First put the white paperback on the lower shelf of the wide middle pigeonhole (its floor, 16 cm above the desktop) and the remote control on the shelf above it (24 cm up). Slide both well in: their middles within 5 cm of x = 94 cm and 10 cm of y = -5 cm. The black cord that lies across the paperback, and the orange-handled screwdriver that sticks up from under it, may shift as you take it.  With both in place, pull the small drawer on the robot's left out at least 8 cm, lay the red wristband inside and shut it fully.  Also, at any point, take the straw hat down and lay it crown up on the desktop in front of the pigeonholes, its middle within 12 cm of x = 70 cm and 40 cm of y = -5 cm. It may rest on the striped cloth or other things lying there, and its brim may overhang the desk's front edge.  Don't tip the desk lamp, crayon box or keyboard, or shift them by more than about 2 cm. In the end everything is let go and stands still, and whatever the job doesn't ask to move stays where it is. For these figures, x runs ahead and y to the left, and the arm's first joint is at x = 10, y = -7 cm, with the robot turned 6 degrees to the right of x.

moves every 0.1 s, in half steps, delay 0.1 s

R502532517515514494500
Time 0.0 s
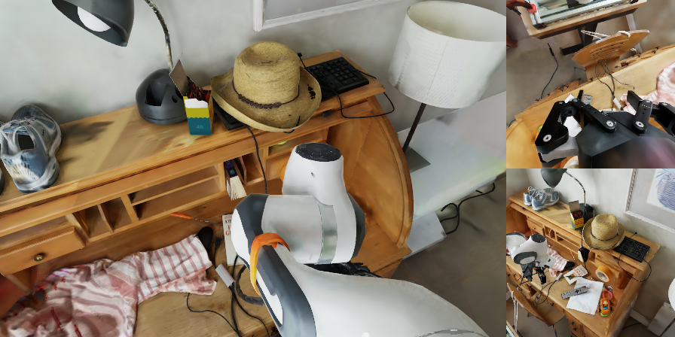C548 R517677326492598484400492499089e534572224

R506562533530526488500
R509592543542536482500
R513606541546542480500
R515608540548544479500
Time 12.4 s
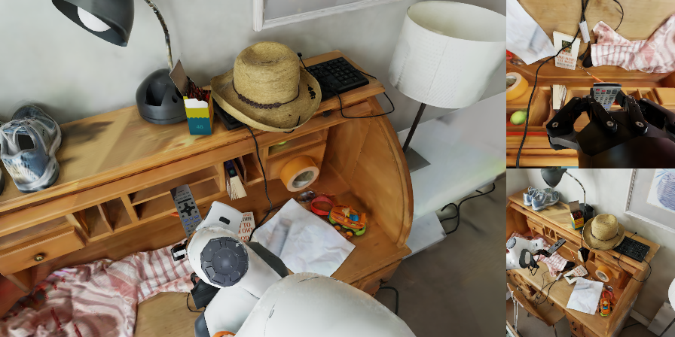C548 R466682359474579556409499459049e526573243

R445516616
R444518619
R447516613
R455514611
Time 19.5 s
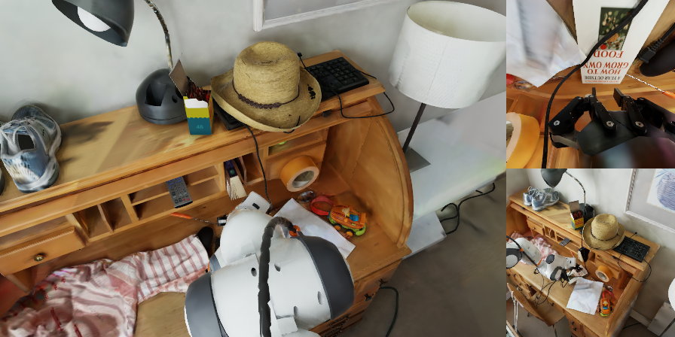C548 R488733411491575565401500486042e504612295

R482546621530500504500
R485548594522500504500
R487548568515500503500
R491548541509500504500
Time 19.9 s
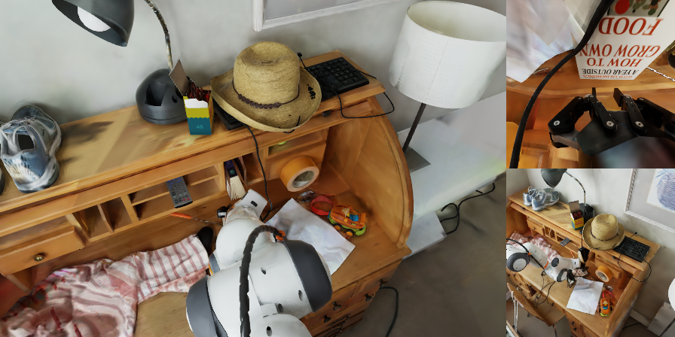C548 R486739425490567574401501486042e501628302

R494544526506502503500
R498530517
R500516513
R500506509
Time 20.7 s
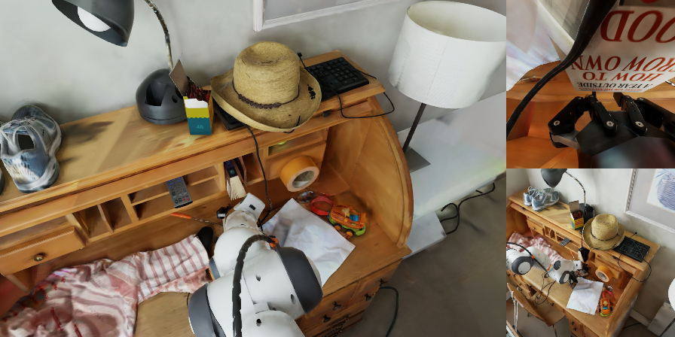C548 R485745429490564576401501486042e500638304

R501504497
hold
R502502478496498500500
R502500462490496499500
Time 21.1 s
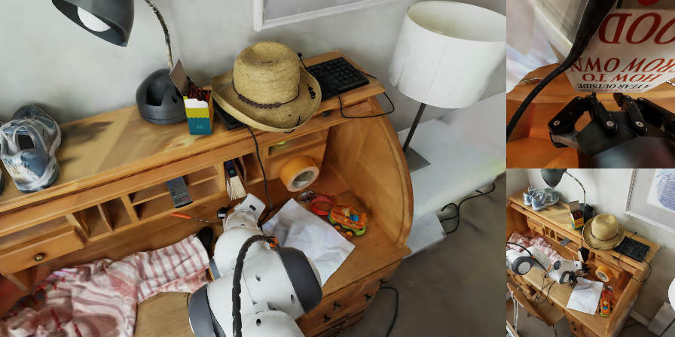C548 R485746429490564576401500487042e500638304

R503500435478490496500
R501498410468484495500
R504494391455482493500
R508492377447480490500
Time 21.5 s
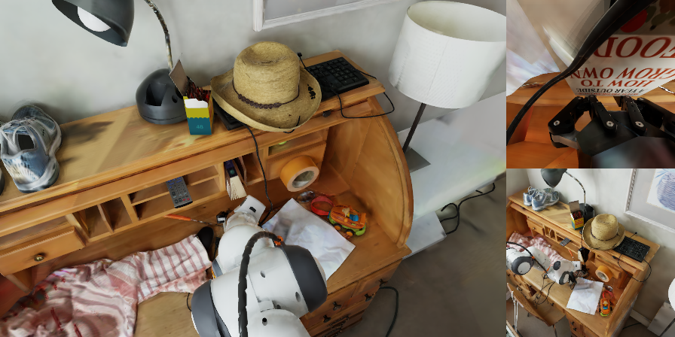C548 R484747424487569572402501482042e503634304

R509492365446480488500
R510494358449476486500
R510494356455472484500
R512494355459470483500
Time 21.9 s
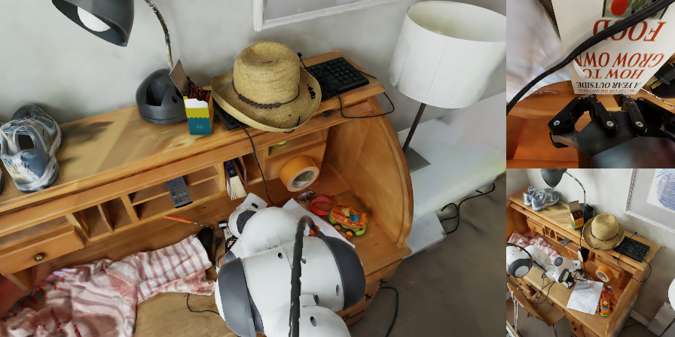C548 R485747412485583554403499476042e514621303

R516496353462470484500
R520498353464470483500
R526498354466470484500
R529498357468468483500
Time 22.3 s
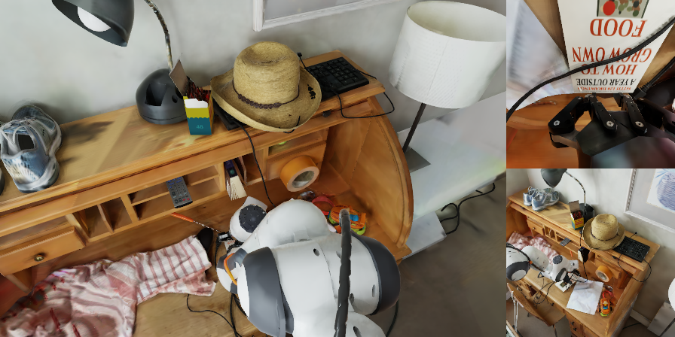C548 R486747398484590540406499466042e522612300

R534498357471468484500
R538498356473468483500
R540496360475470484500
R541492366476470486500
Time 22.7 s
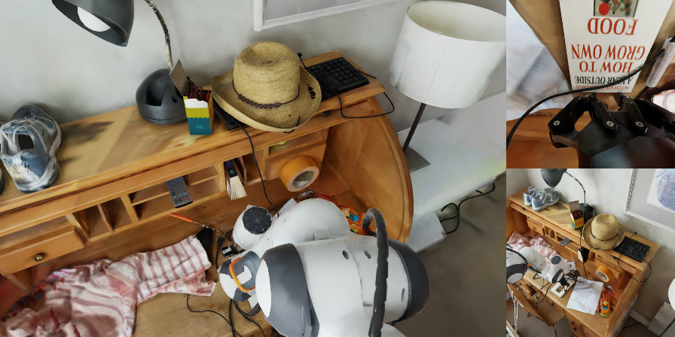C548 R489748384485595529410499455042e528606297

R538492381479474486500
R538492393482476487500
R534492404483476486500
R533492409484478488500
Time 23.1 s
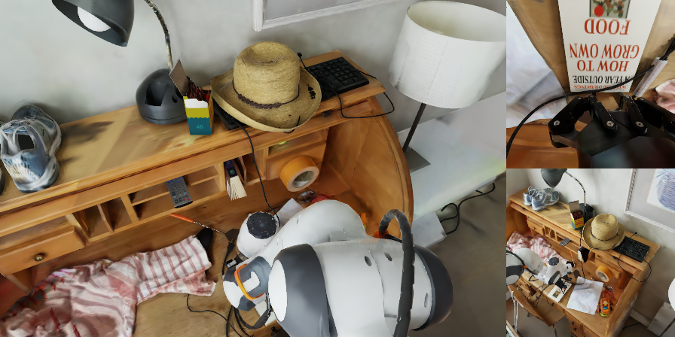C548 R492748373486597521414499448042e531602293

R527492424487482489500
R524492439491486491500
R519492451492488493500
R517492456493488492500
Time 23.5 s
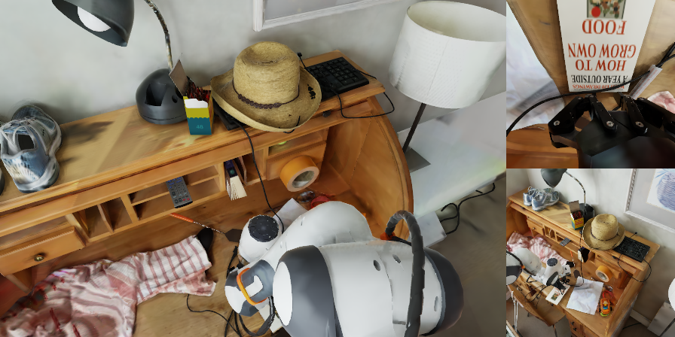C548 R494748368487598518416499445042e532600291

R515492460493488492500
R516492462493488492500
R514492467494492494500
R511490478496494497500
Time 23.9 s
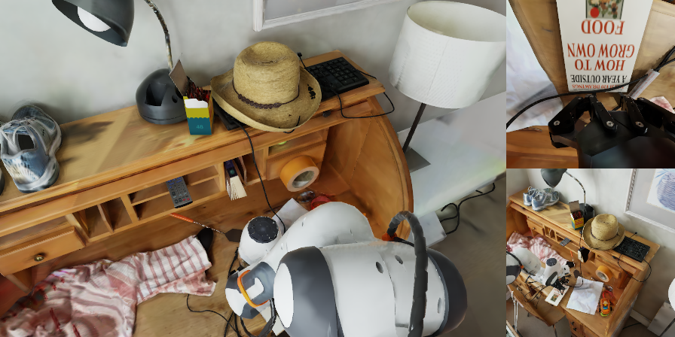C548 R495748365489598515418500442042e533599290

R504490491
R501492502
R498494508
R496496509
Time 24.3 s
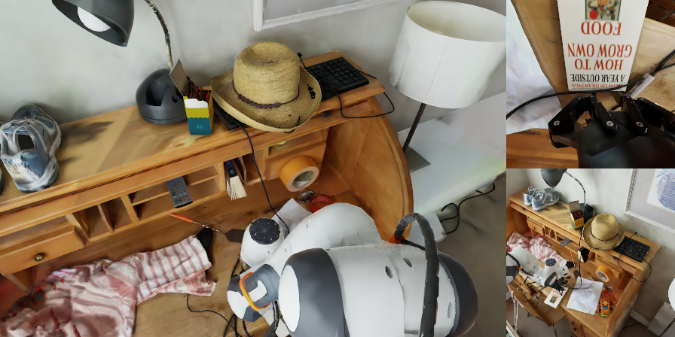C548 R497748362490599513420500440042e534597289

R496498509
R496500509
R498500508
R498500508
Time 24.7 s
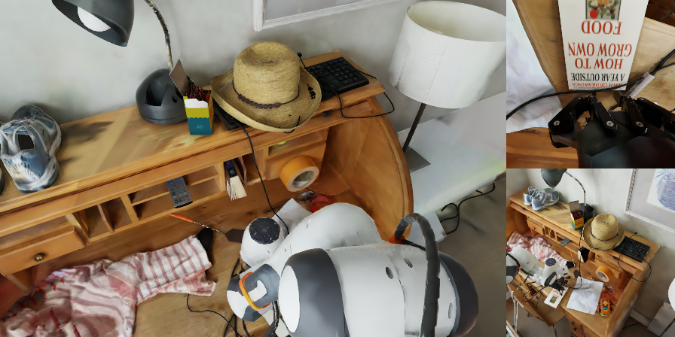C548 R497747362490599513420500440042e534597289

R498500508
R498500508
R497502506
R497502504
R496504502
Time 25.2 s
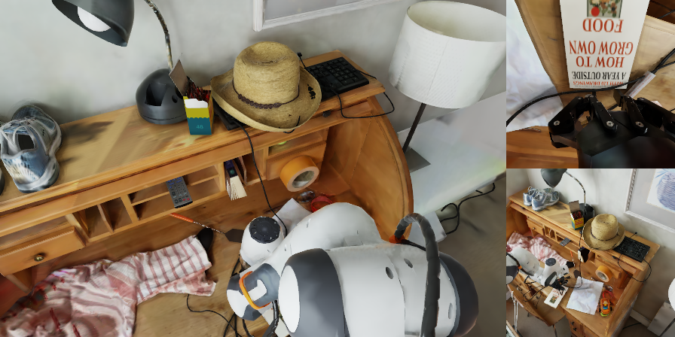C548 R497747363490598514420500440042e534597289

R496504502
R498504501
R498504501
R498504501
R498504501
R498504501
R498504501
R498504501
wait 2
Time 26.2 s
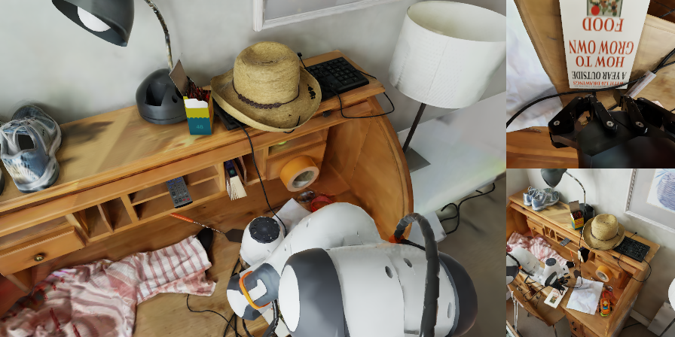C548 R496747363489598514420500440042e534597289

hold
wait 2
R497468504483500486500
R498438505465500473500
R504414503452504471500
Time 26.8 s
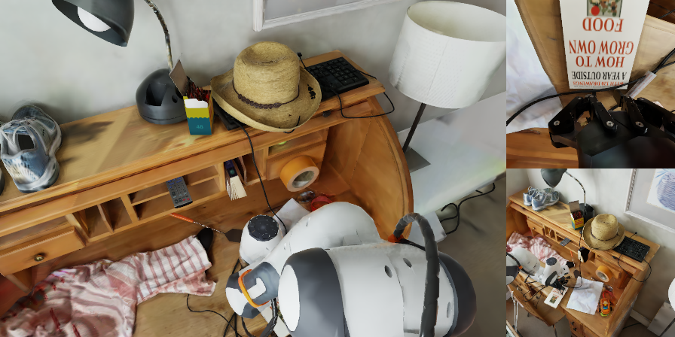C548 R496747363492599510420499441042e533597289

R512396501450504475500
R539408479456512499500
R562426459461520521500
R587444439465528540500
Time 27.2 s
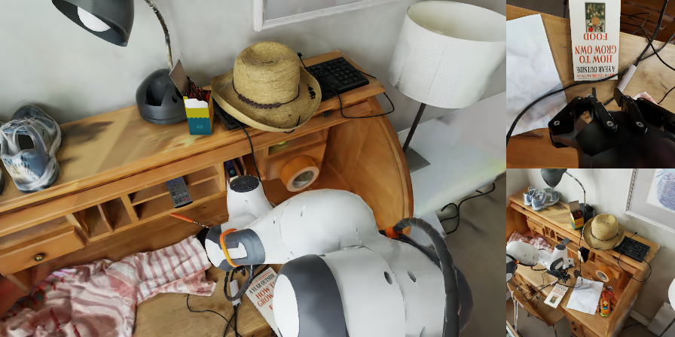C548 R497734363500599487416493446042e533595286

R604452428467532548500
R603456421471532552500
R593458415475532555500
R579462414478530555500
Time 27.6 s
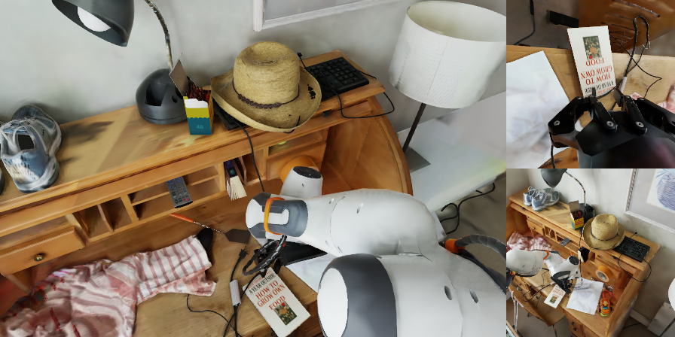C548 R512729356473592473414464465042e545593282

R570468414480528556500
R563478416484528559505
R560486417488528561505
R553502421492528566508
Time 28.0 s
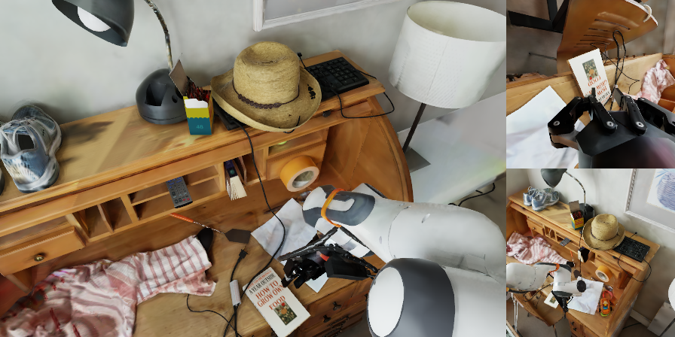C548 R525726346443577472424438484046e558593277

R549516426497528570505
R541528430501528570508
R538534436504530571505
R529540445505532568506
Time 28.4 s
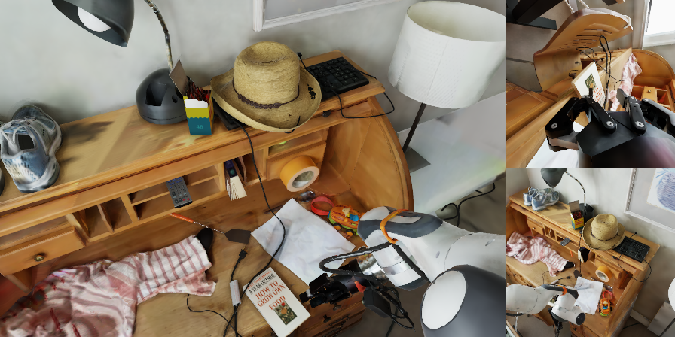C548 R534728335418554481446416495055e573599273

R525542457507536567500
R513552474509542563500
R507560487510548561500
R496566497510552556500
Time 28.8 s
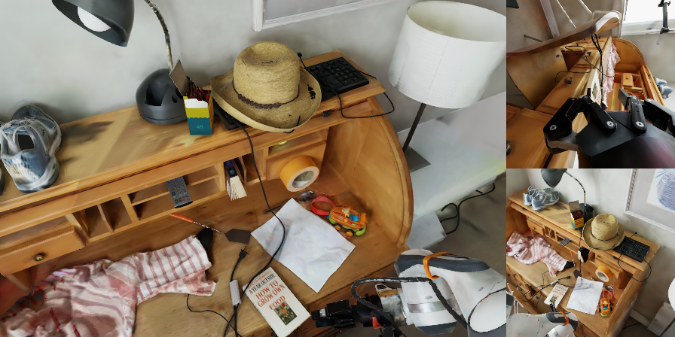C548 R538737327404527500473404501060e589614269

R493570504509556554500
R494546506508540539500
R499524507505524527500
R503500510505510513500
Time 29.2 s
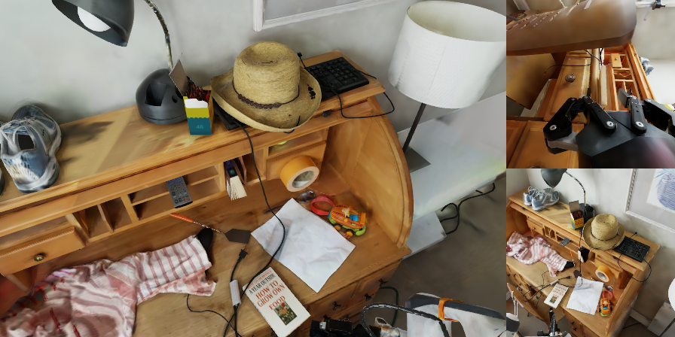C548 R537748326403505524495400502060e601632264

R506486511504504507500
R505480509
R502480504
R501486497
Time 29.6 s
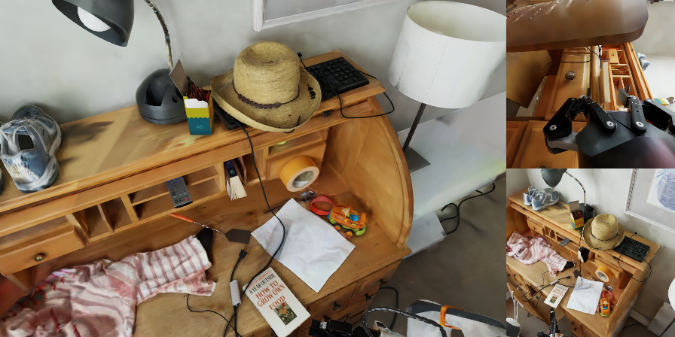C548 R538748328404501528499400501060e603637263

R499492494
R499494494
R499496494
R499498494
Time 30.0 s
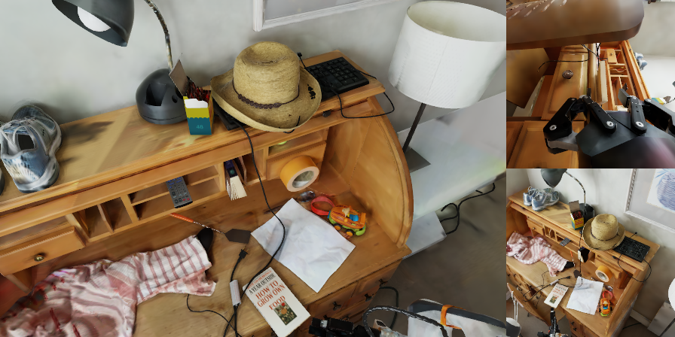C548 R538747328404499528501400500060e603637263

R498500492
R498500492
R497500495
R496500497
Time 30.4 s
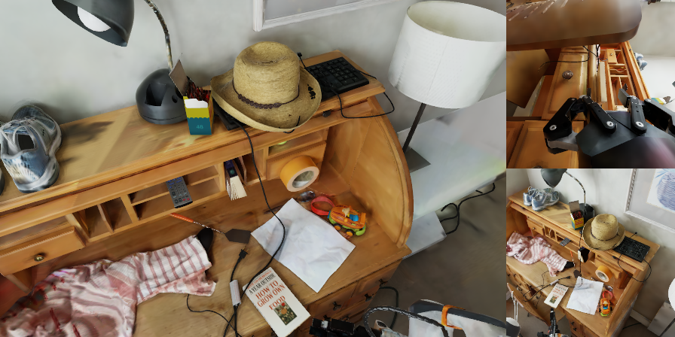C548 R538747327404500528500400500060e603636263

hold
hold
hold
hold
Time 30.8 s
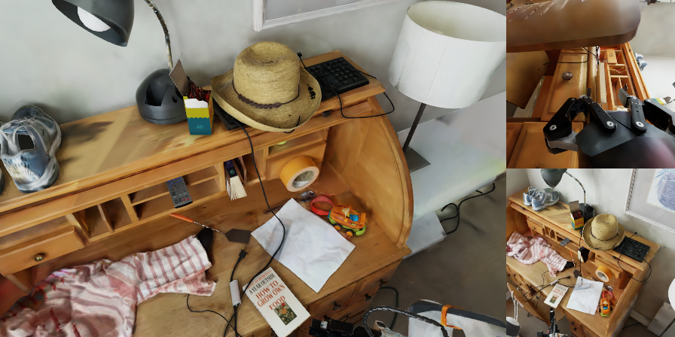C548 R537746327404500527500400500060e602635263

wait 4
R479500507
R458498514
R442498518
R432500521
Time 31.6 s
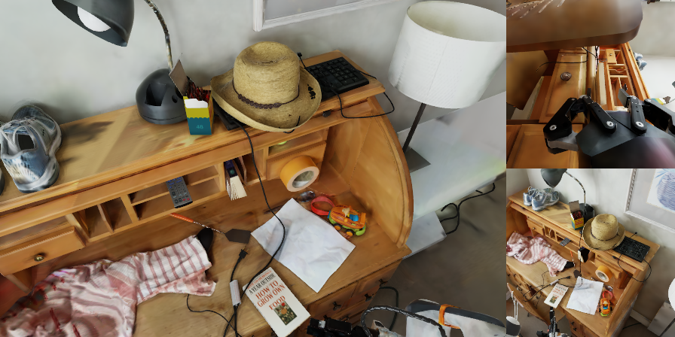C548 R535746328404499528501400500060e602635264

R438502520
R448504517
R470504512
R486504508
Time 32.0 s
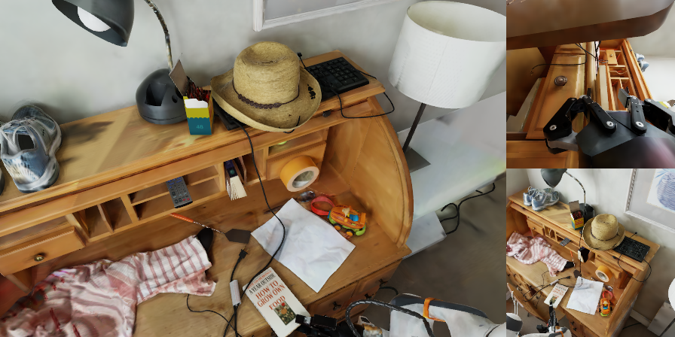C548 R526746330404499526501400500060e600635267

R497504506
R499504507
R499504507
R498502505
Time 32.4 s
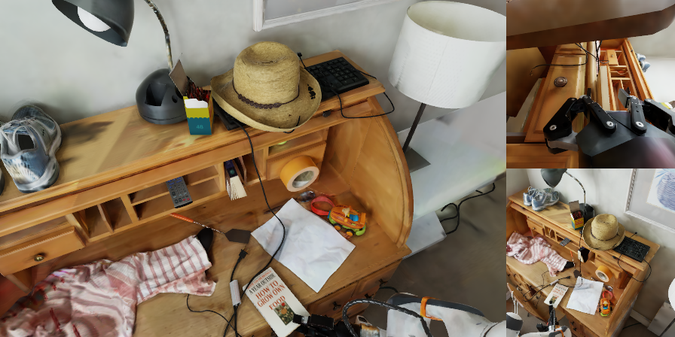C548 R525746330404500527500400501060e600635267

R498500505
hold
hold
hold
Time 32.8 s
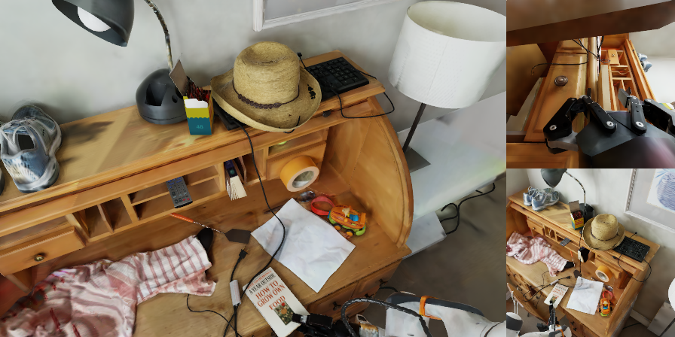C548 R525746331404501527499400500060e600635267

hold
hold
hold
R498502501500498500460
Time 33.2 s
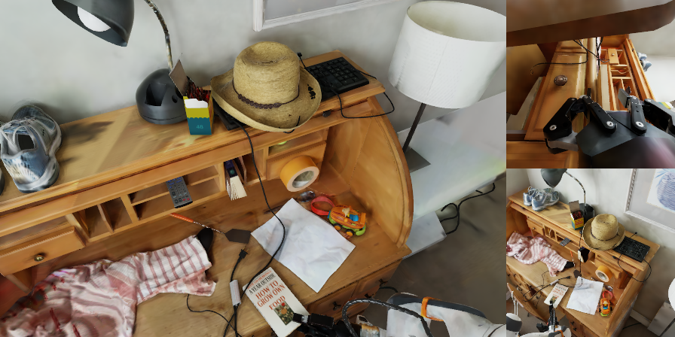C548 R525746331404500528500400500060e600635266

R498502501500498500460
R498502501500498500460
R500504500500498500460
R500504500500498500464
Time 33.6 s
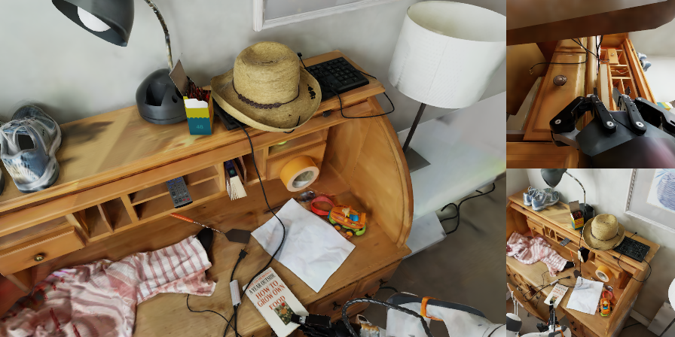C548 R525746331404500528500400500032e600635266

R500504500500500500473
R502502499500498500483
R502502499500498500486
R502502499500498500486
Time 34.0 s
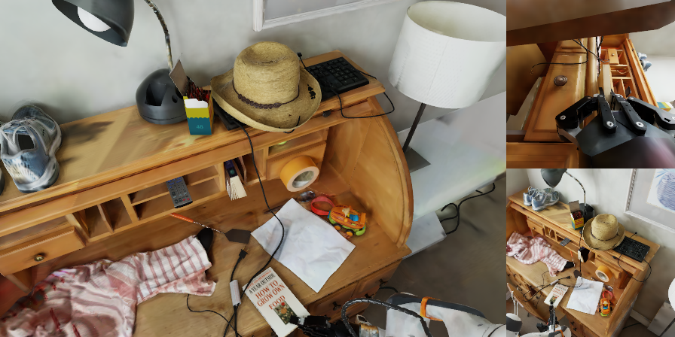C548 R525746331404500528500400500015e601635266

R502500499500498500486
hold
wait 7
R519498481
R538496466
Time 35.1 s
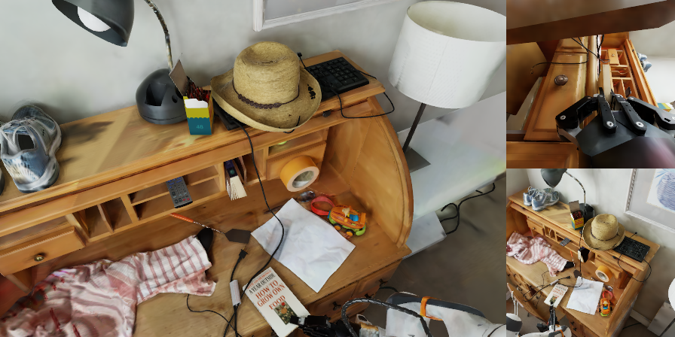C548 R525746331404501527499400500015e601635266

R555494450
R567488443
R567478443
R564468447
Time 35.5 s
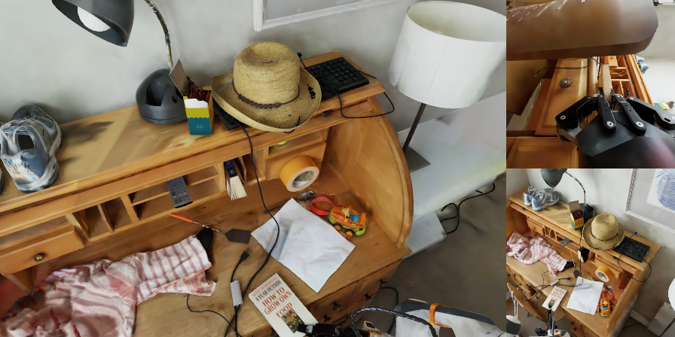C548 R531747325403500526500400500015e602635264

R544428467
R521390484
R502358495
R490342499
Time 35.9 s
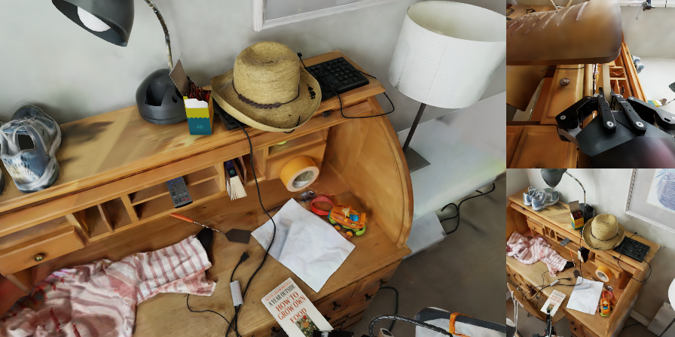C548 R539741321404499527501400500015e602629259

R481342503
R477348503
R464364508499508498490
R452376512499510498490
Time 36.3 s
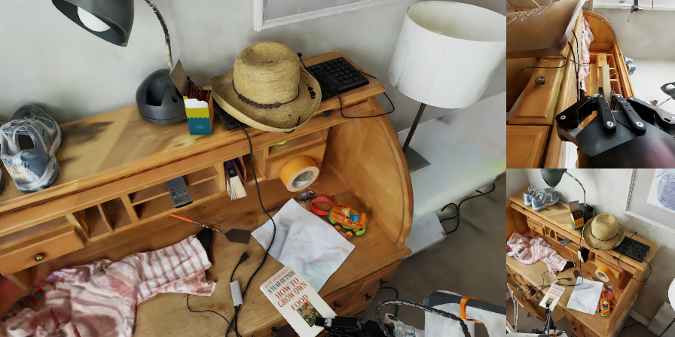C548 R537722323403500524500400499015e596614256

R427396524497512499490e417394495
R409410533497514499490
R386434546497514499490
R369456557498516496490
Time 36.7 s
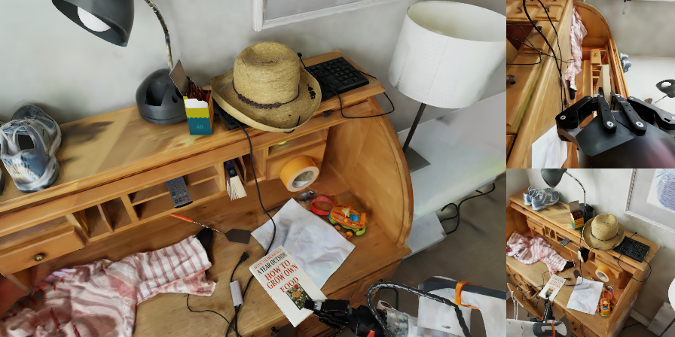C548 R528707329404497529503400500015e588602256

R359474563499516494490
R357482564500516491490
R359486563501516490490e432468546
R365486562503516489490
